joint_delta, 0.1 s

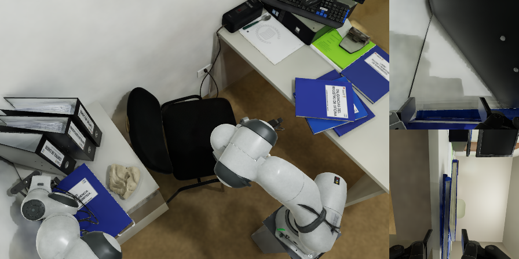R joints 30 52 -25 -131 -69 109 82, 366 -566 34, -10 -100 -1, 2 -1 100, 44. L joints 10 45 -1 -104 -28 180 31, 747 455 33, 52 6 -85, 10 -99 0, 89. Camera 137 105 1358, 31 -23 -92, -60 -80 0

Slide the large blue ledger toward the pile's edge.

R557469517452473482547499 L513517486518502506509501
